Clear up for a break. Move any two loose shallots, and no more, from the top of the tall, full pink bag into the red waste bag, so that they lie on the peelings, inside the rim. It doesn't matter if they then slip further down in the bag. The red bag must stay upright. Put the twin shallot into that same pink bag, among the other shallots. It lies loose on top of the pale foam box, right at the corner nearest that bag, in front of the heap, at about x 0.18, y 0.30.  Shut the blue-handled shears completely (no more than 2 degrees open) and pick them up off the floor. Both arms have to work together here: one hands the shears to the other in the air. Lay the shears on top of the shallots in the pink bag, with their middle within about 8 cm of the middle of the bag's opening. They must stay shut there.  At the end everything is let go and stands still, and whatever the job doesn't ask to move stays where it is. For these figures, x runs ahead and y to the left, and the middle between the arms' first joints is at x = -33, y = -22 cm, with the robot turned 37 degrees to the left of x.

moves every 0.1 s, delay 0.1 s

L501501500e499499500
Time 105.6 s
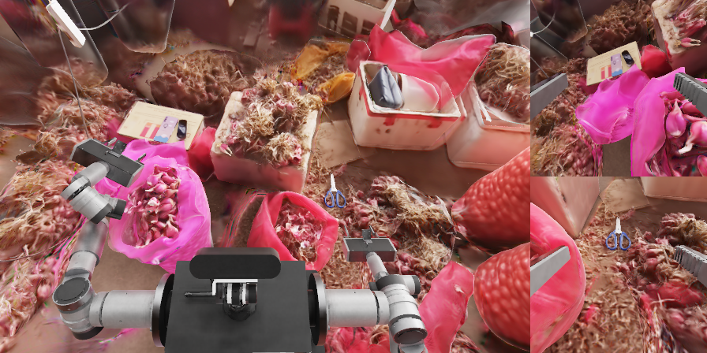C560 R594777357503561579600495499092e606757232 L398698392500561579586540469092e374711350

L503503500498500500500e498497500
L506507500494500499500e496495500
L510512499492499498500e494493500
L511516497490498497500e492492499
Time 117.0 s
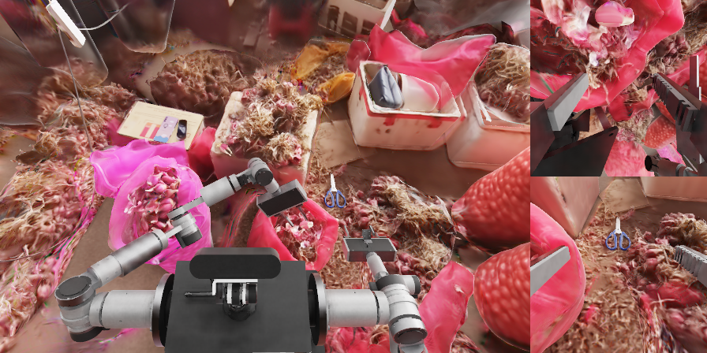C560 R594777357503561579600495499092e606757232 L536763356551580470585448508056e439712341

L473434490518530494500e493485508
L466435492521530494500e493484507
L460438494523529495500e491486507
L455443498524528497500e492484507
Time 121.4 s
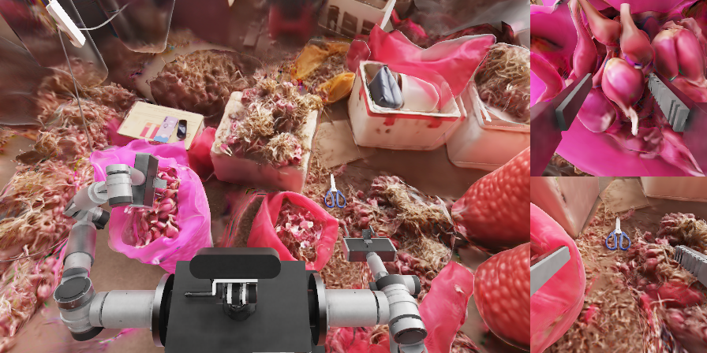C560 R594777357503561579600495499092e606757232 L414738377503594534494534406049e363713346

L500505501
L500503501500500500460
L500501500500500500460e504505500
L500500499500500500461e505504501
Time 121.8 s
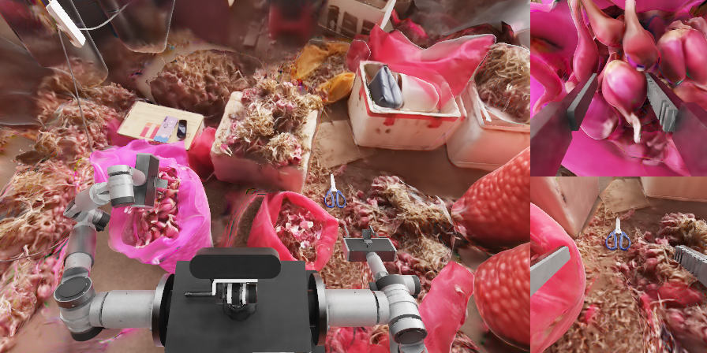C560 R594777357503561579600495499092e606757232 L414739378503594535494535406038e363714346

L500501500500500500462
L500501500500500500463
L500501499500500500464
hold
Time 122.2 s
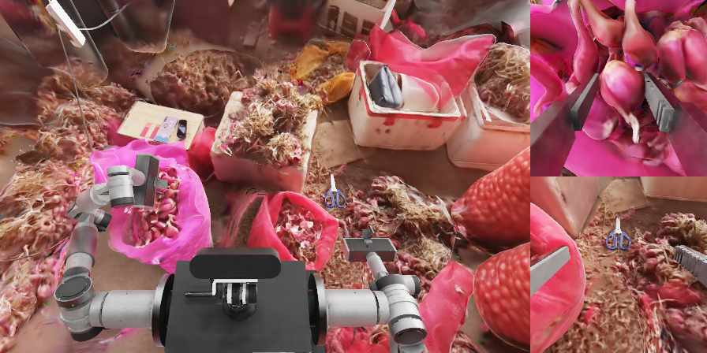C560 R594777357503561579600495499092e606757232 L414739378503594535494535407037e364715346

L500495498
L500490496
L499487495500500501468
L500486495500500500468
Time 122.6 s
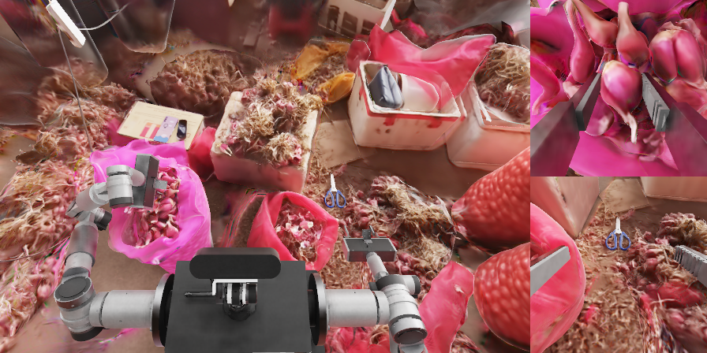C560 R594777357503561579600495499092e606757232 L413737376502594534493534406033e365713347

L500487496500500500468
L499487496
L500489496
L500494498
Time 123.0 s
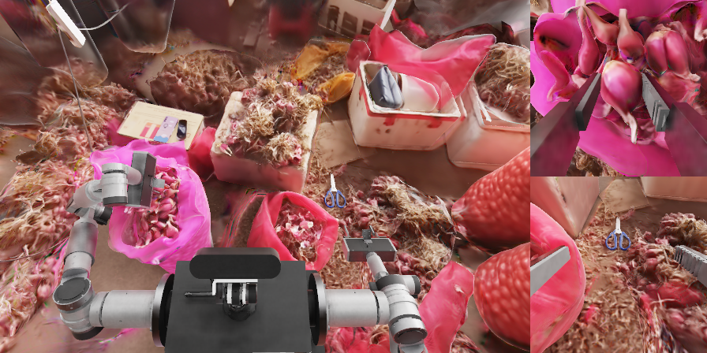C560 R594777357503561579600495499092e606757232 L413732374502594534493534406033e366709348

hold
hold
hold
L504498502500499498490e504500501
L517493506500495494490e515500505
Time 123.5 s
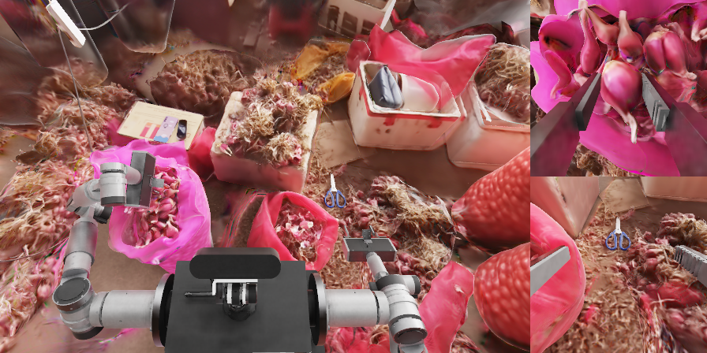C560 R594777357503561579600495499092e606757232 L414731374503594534494534406033e369708349

L533487511499491490490e529499510
L547481513498489487490e542497513
L557476511496486484490e553495513
L565473507493485482490e560492510
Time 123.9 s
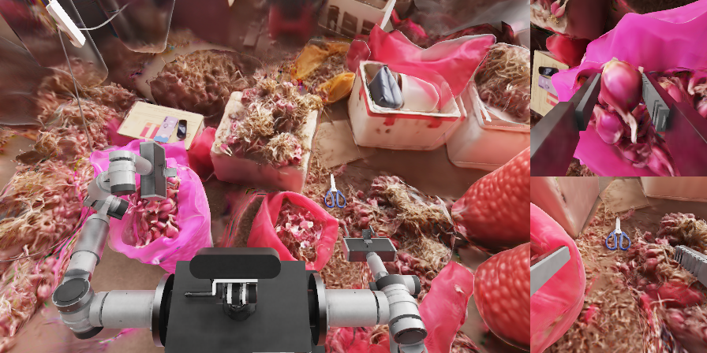C560 R594777357503561579600495499092e606757232 L433723380515594532518529406033e384707353

L569472500491486483490e564490505
L569473493489486485490e566487500
L566476486488487487490e563486495
L560480481488490490490e556486490
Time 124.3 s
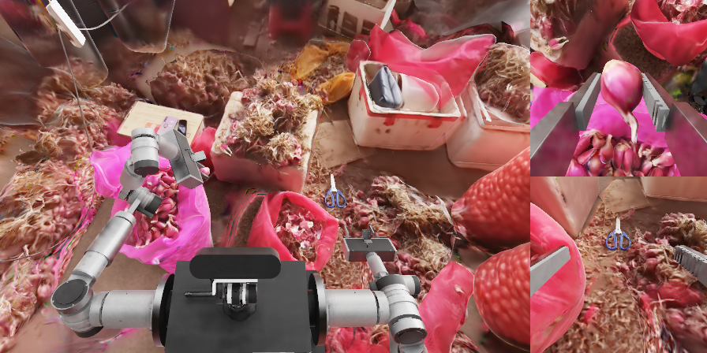C560 R594777357503561579600495499092e606757232 L462712378531592522544506410033e410702354

L550484480489493493490e547487489
L536488482492495496490e535490489
L521493488495497498490e520494493
L508498495e507498497
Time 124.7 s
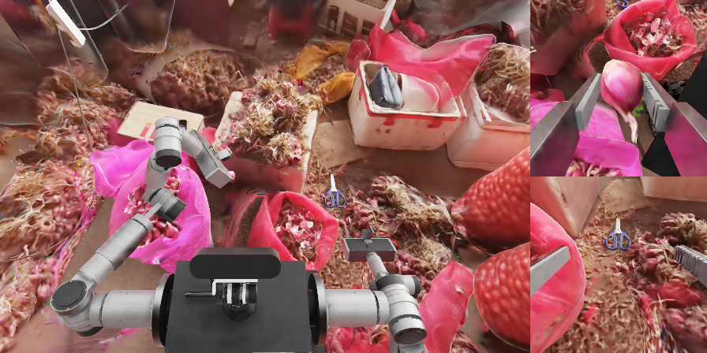C560 R594777357503561579600495499092e606757232 L478707371536592513551493414033e425698350

hold
hold
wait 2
L503502500499499500490e500500500
L512507499496497499490e502502499
